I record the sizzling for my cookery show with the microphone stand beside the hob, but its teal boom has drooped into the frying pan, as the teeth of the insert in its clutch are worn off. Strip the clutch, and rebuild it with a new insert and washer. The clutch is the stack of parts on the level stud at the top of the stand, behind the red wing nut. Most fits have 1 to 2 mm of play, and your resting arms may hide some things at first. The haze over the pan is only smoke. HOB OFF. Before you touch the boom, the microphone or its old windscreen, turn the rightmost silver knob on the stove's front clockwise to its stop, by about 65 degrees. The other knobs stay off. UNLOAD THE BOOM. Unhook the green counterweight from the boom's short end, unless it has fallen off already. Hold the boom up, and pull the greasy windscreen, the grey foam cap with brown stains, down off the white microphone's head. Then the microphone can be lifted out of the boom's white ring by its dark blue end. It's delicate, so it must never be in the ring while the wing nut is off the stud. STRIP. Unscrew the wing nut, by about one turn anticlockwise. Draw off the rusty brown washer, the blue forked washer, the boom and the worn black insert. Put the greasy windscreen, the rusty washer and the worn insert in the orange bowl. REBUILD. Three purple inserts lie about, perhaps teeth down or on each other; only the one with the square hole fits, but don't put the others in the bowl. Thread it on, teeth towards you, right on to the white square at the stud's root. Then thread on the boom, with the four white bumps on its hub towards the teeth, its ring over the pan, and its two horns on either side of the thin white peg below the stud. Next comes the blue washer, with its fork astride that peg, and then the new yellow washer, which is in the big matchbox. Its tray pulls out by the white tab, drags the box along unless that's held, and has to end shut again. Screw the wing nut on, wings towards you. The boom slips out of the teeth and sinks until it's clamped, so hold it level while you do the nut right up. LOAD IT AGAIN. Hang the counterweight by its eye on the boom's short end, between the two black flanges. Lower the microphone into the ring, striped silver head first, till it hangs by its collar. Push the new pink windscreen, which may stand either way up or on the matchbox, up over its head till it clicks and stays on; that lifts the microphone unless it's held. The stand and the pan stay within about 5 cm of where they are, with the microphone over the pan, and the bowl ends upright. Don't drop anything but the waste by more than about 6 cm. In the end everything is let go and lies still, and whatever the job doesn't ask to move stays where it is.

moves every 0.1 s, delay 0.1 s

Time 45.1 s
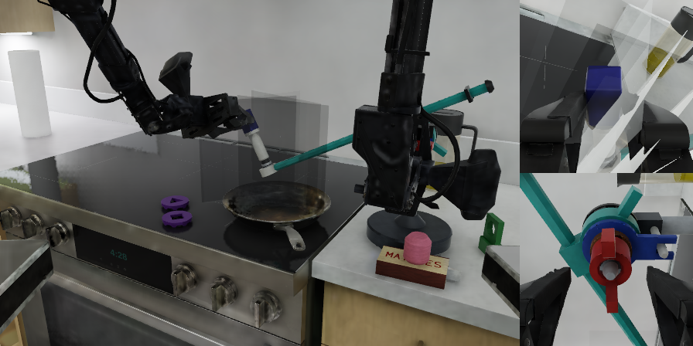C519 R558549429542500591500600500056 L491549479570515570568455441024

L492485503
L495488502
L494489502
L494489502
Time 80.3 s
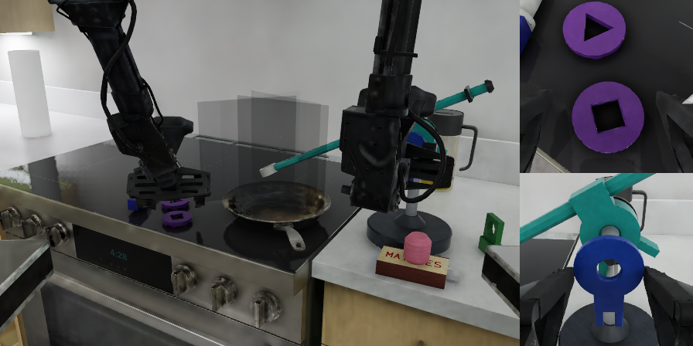C519 R556550427543500590590499457051 L455591466495562578600500507077

R501497498
R500497498
R500497498
R499497499
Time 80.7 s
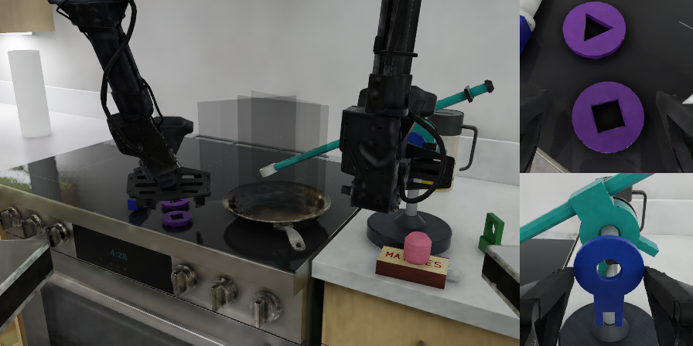C519 R556550427543500590590500457051 L455591466495562578600500507077

R500498499
hold
hold
hold
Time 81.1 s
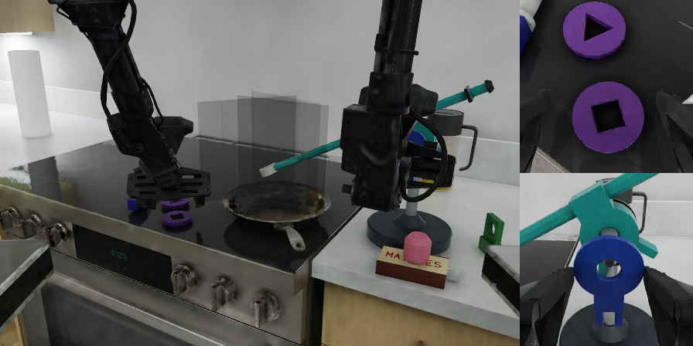C519 R556549427543500590590500457051 L455591466495562578600500507077

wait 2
R507509488491498502490
R513518476482495503490
R527531470470494506490
R539540469463494508490
R555546479459495509490
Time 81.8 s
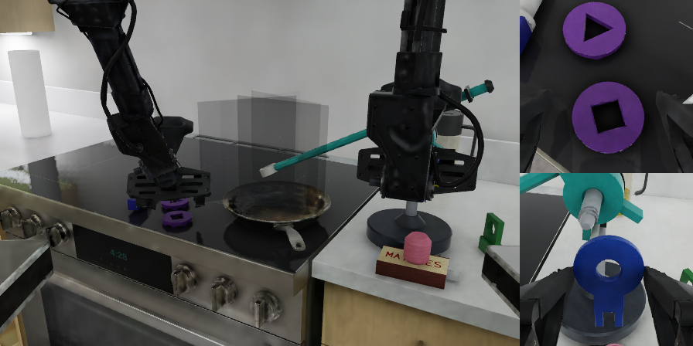C519 R562558418535530589594494466051 L455591466495562578600500507077

R563550485458495509490
R565551489458494510490
R563551489458493511490
R559543494459492512490
